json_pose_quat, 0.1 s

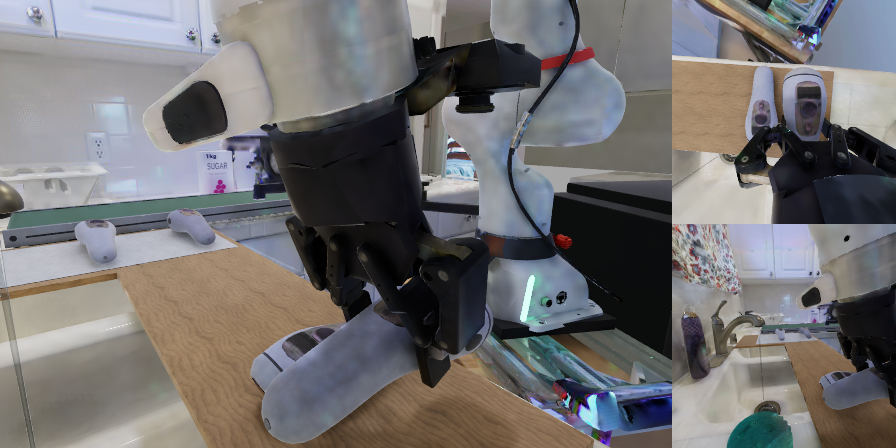R 317 352 93, -29 -18 -94, -51 86 -1, 61. Camera 400 591 237, -16 -96 -22, -99 17 0
{"arm": {"position": [0.317, 0.352, 0.093], "rotation": [0.167, 0.258, -0.950, 0.049], "gripper": 0.061}}

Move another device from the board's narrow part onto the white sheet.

{"arm": {"position": [0.316, 0.354, 0.090], "rotation": [0.167, 0.259, -0.950, 0.049], "gripper": 0.021}}
